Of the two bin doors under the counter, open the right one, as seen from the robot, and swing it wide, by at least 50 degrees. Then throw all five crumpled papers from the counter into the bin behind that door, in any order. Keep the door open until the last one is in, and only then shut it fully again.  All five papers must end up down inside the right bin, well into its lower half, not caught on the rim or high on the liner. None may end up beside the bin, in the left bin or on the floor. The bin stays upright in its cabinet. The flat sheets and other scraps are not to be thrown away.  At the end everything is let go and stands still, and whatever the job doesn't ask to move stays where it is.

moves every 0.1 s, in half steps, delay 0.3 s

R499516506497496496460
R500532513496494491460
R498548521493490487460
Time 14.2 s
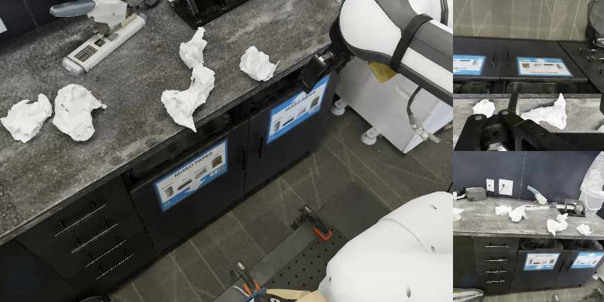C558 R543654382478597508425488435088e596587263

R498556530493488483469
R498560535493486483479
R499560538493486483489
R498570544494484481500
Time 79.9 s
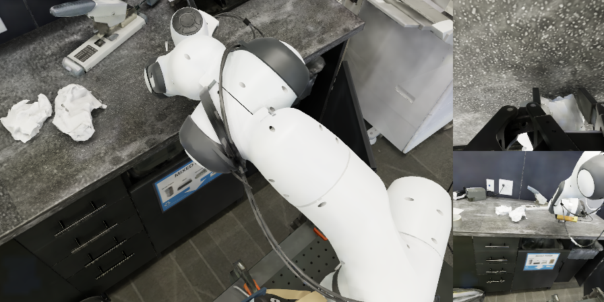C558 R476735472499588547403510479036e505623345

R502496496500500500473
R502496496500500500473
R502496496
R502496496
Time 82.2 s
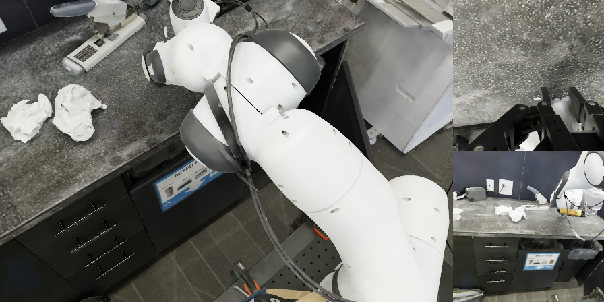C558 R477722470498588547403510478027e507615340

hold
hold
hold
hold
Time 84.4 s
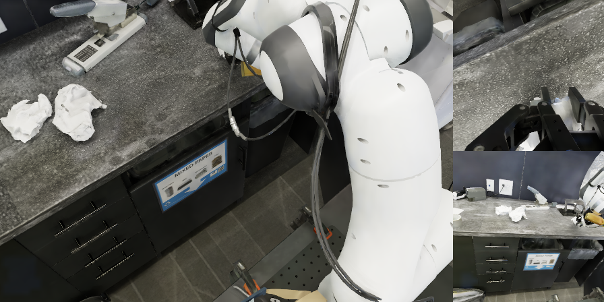C558 R510721456472592529405478477027e538594347

R568500467503508524490
R575504462504510527490
R565502470504508522490
R571504471506512523490
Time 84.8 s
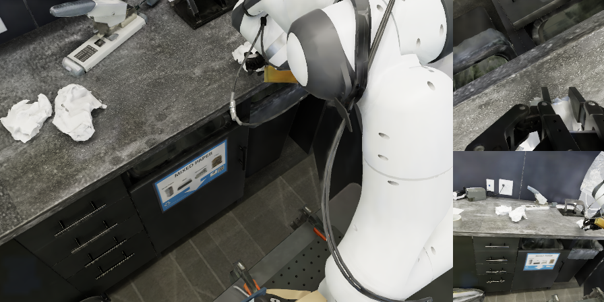C558 R521722451463588528408467480027e546590347

R571506471508516524490
R578510465510518525490
R567510473510516521490
R571516475511518519490
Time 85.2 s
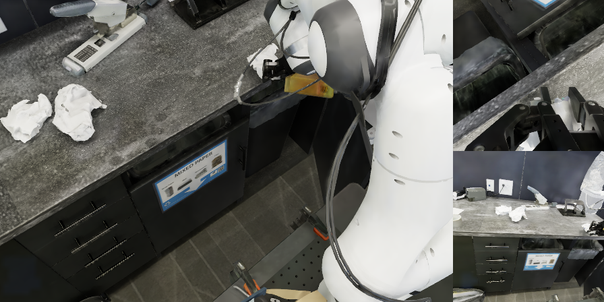C558 R531724445454583530411456485027e552588346

R573522479513520518490
R583532477515524519490
R573528485515520514490e542508514
R572542494517520511490e538520531
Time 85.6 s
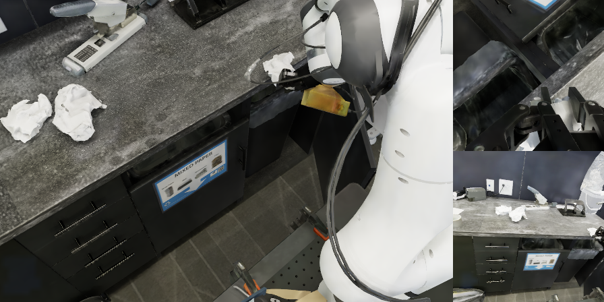C558 R540726439448577537416447492027e558587345

R570558504518522509490
R569578506519522507490
R556598517517520502490
R552614526516520495490
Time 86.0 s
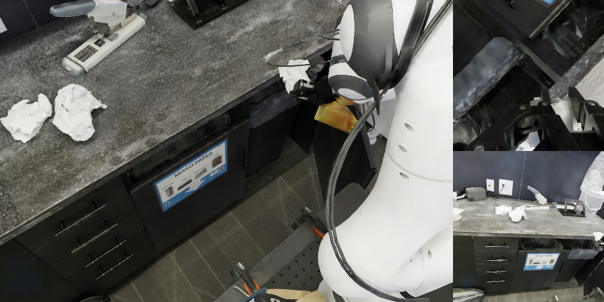C558 R549730436446570547420440496027e562588347

R542624537516518490490
R531604540513514491490
R524602550513510487490
R518602558514510485490
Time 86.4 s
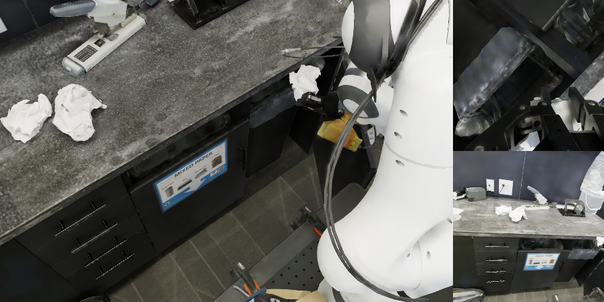C558 R554740436448564557421439498027e564594354

R512608564516510481490
R510596552513508484490
R503598555513506482490
R500598563516504481490
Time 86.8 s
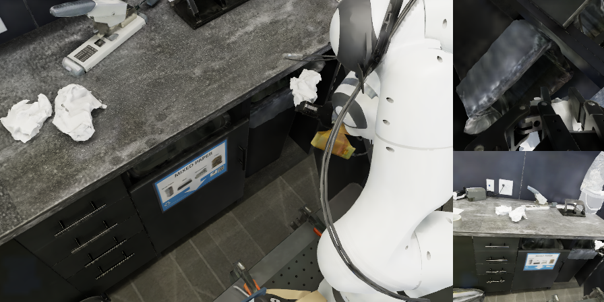C558 R554751442453562563419442497026e563603363

R496600574520504479490
R498590562516504481490
R491582567516500481490
R486572576518498482490
